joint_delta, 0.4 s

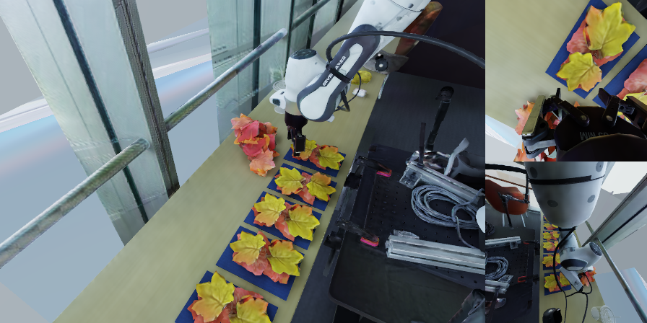R joints -11 42 0 -114 -8 157 -40, 575 -126 32, -2 -6 -100, -58 81 -4, 89. Camera 345 637 682, 37 -64 -68, -87 -50 0

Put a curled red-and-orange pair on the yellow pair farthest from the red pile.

R521431497535531412610501
